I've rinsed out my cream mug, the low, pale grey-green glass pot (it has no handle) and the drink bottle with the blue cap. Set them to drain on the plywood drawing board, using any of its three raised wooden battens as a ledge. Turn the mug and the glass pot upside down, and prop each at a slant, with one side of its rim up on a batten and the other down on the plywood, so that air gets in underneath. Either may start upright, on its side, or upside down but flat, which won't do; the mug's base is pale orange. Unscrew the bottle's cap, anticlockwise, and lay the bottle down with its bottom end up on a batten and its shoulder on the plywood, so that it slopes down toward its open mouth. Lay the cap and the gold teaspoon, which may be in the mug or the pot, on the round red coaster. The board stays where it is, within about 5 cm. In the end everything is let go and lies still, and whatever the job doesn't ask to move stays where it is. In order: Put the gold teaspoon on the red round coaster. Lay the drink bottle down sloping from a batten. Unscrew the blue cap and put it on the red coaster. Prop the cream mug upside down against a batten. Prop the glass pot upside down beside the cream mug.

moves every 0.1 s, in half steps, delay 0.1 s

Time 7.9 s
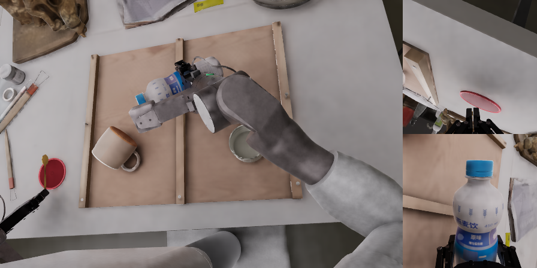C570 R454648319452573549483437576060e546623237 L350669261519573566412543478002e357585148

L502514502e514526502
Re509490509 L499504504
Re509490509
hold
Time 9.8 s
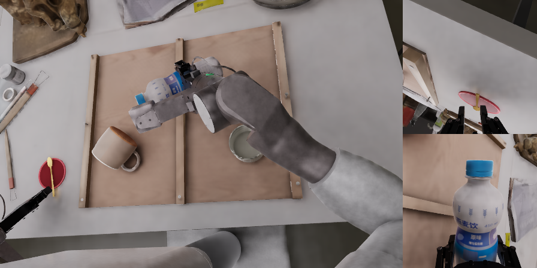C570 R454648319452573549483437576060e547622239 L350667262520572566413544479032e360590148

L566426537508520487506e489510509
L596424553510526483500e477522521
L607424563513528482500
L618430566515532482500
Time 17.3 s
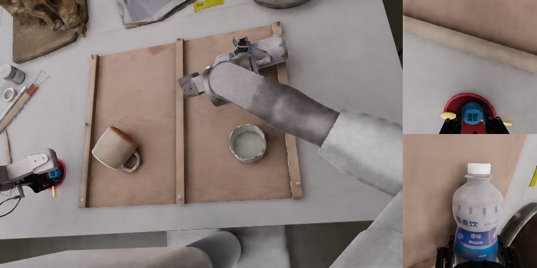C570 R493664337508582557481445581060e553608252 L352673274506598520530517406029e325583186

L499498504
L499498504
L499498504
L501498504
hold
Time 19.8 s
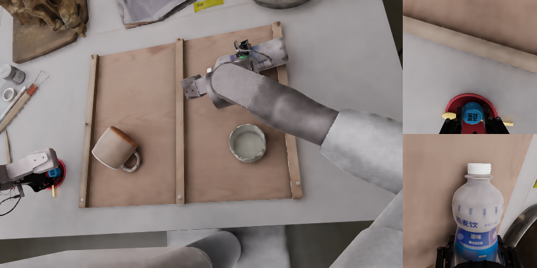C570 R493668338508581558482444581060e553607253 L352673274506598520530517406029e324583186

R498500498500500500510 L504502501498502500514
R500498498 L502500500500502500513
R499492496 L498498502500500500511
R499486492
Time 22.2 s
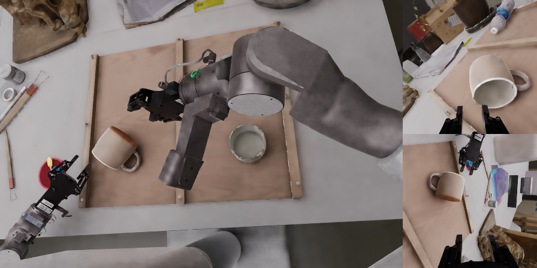C570 R442618292416554508448417518040e566596246 L384658279556516581563555445029e364608157

hold
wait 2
L507502507502500502500
L516502516
L528500530504500503500
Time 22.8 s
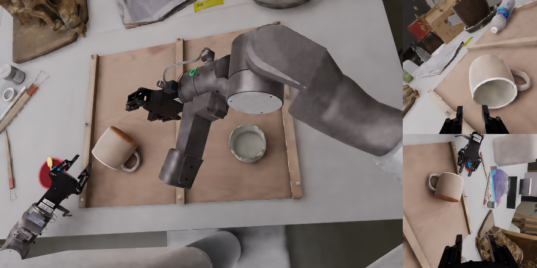C570 R442617292416554508448417517040e565596246 L385658280556516581563556446029e365609157

L537498541506500503500
L539496544
L535494539
L525492528
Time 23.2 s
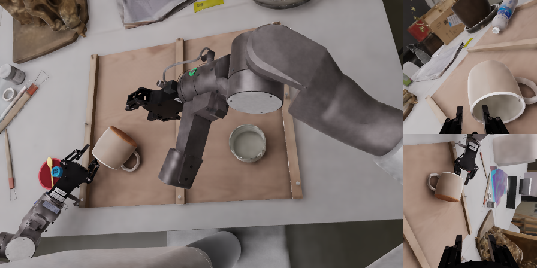C570 R442617292416554508448416517040e565596246 L392659288555516582562558447029e368615160

L518492519
L511496510502502500471
L507496505502502500471
L502500500502500502482
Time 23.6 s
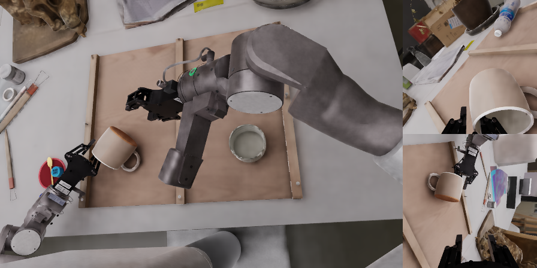C570 R442617292416554508448416517040e565596246 L394658290556514582562558447005e368617162

L500500500500500502495
L500500500500500500495
L500498498500500500495
hold
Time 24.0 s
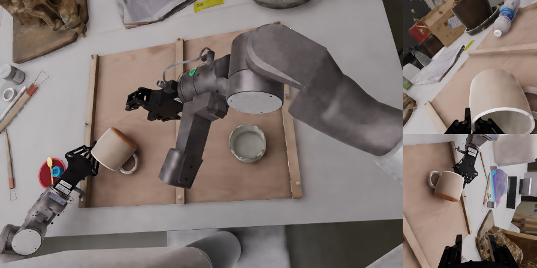C570 R442617292416554508448416517040e565596246 L394658290555515582562558448005e369617162

hold
hold
hold
L500490502
L500482502
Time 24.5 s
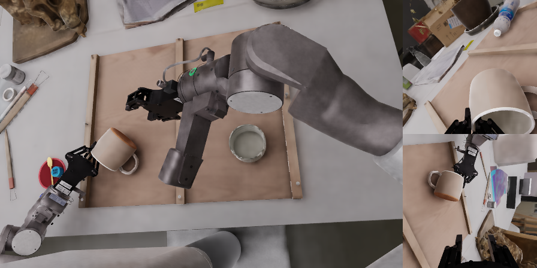C570 R442617292416554508448416517040e565596246 L394658290555515582562558447005e368617162

L507464507499504496495
L513454510497508492495
L529448524495516479495
L540454534488522470495
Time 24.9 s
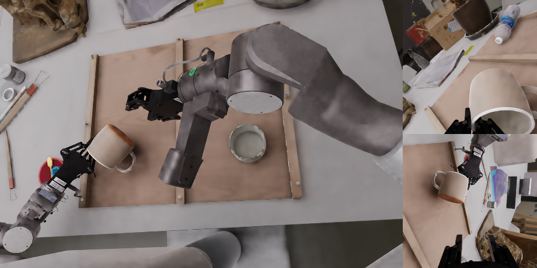C570 R442617292416554508448416517040e565596246 L396652291559514579563553444005e365616163

L552458545485528464495
L558462550483532461495
L559464554483532459495
L557464556484532457495
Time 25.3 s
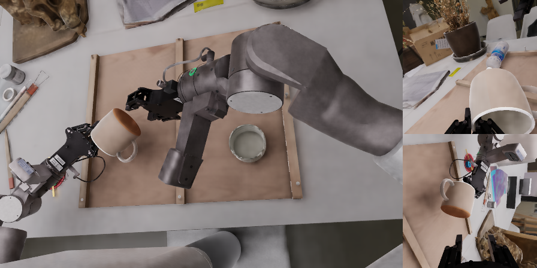C570 R442617292416554508448416517040e565596246 L406644300576504565562527426005e355621177

L557464556484532457495
L557462556483532459495
L555464554485528462495
L550466549487526464495
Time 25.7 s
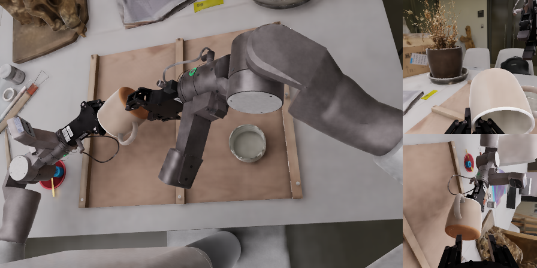C570 R442617292416554508448416517040e565596246 L418637309587487547547500412005e355628197

L535476537490518472495
L523482527494512483495
L512492514497506492495
L505496507e492496511
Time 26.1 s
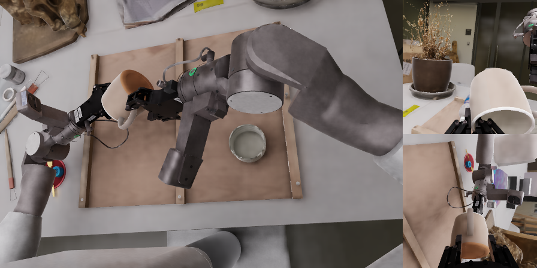C570 R442617292416554508448416517040e565596246 L424633315589475538535487407005e359632210

Le490494503
hold
hold
hold
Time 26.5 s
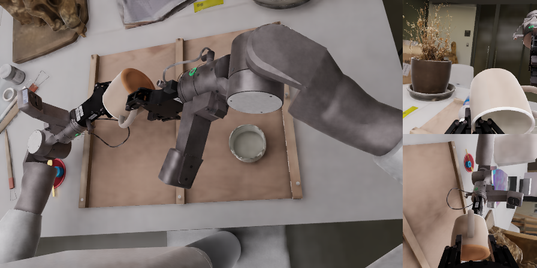C570 R442617292416554508448416517040e565596246 L425633316589474537535486407005e358632211

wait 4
R492506499
R484512500
R470526500500500498500
R458536500
R456536498
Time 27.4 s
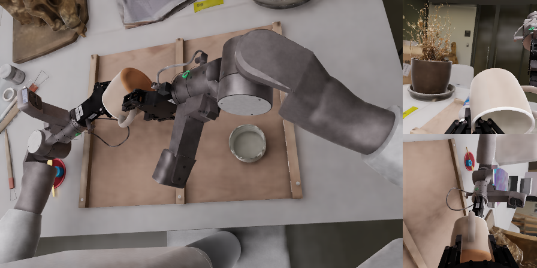C570 R437621293417555509447417516040e562599249 L425633316589474537535486407005e358632211

R458532498498498498500
R470522498
R480512497
R492508501500500500460
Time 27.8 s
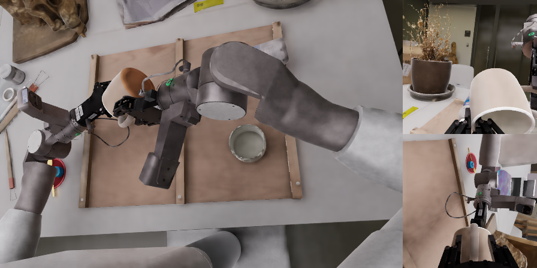C570 R431625293417555508446417516040e557603252 L425633316589474537535486407005e358632211

R496506499500500500460
R500504500500500500473
R498500498500500500488
R498500498500500500488
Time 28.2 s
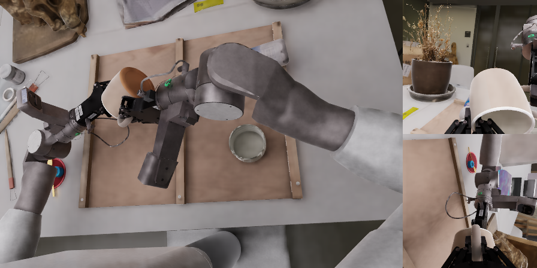C570 R431626293417555508446417516013e556604253 L425632316589474537535486407005e358631211

R498500498500500500488
L500500498500500500524
L498498498500500500524
L498498498500500500520
L496500497500500500505e482490502
R504496503 L492502497e478488501
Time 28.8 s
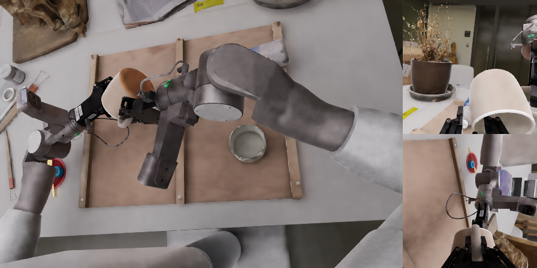C570 R430626293417556508446417516013e556604253 L424632316589473537535487407028e358631211

R510494503 L493506495
R521488509 L477508491
R528484514 L462512485
R534486517504506488490 L448514481
